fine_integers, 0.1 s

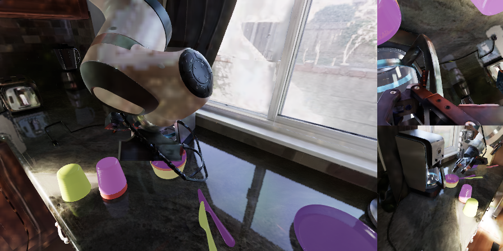R 519 85 165, 10 79 -61, -86 38 35, 84. Camera 285 -338 426, 67 57 -47, 65 -76 1
51895,8473,16530,-11516,21461,9752,8373

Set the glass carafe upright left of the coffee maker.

56261,7744,15106,-13298,19407,11213,8014
